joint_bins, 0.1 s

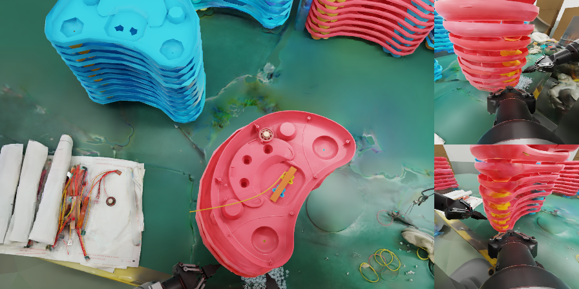R joints -116 66 21 132 -2 -17 -10, 247 -89 75, 68 44 -59, 56 -83 2, 0. L joints 78 -27 22 -132 -28 12 -20, 239 30 79, 56 -60 -57, -73 -68 0, 0. Camera 183 19 1139, 32 8 -94, 25 -97 0

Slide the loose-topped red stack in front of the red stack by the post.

128 128 129 128 129 129 128 0 128 128 128 128 128 128 129 0
